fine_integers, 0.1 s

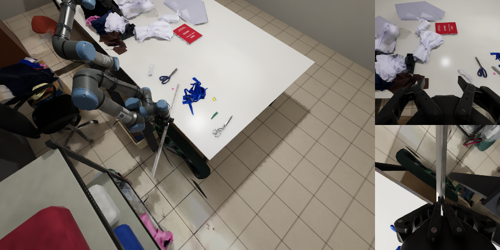R 141 -507 34, 6 5 -100, -60 80 0, 3. L 374 365 436, 48 0 -88, 1 -100 0, 88. Camera -187 -1091 1300, 31 32 -89, 74 -67 2
14067,-50741,3443,-9755,29080,407,348,37438,36507,43569,30426,88,7785,8759

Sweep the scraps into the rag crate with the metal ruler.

13148,-50631,2828,-9993,29087,362,18,37438,36507,43570,30426,89,7786,8760
